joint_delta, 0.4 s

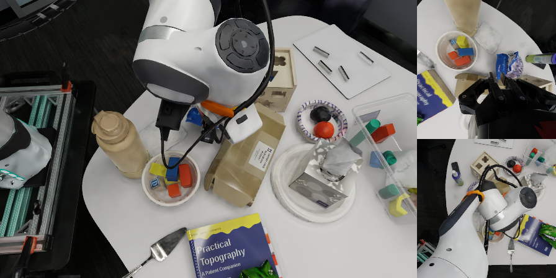R joints -27 10 21 -129 15 131 -1, 502 1 179, -11 25 -96, 27 94 22, 27. Camera 479 -322 739, 3 45 -89, 100 -7 0

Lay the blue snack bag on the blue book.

R504507506485501524478499
